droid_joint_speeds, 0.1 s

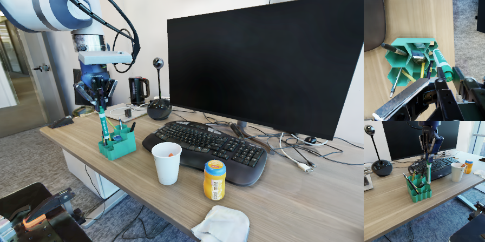R joints 24 18 2 -116 1 134 -62, 534 263 206, -1 2 -100, -100 5 2, 18. Camera 265 -318 383, 71 60 -37, 64 -77 -2

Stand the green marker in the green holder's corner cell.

[-0.02, 0.07, 0.02, 0.02, 0.05, 0.03, -0.05, 1.00]
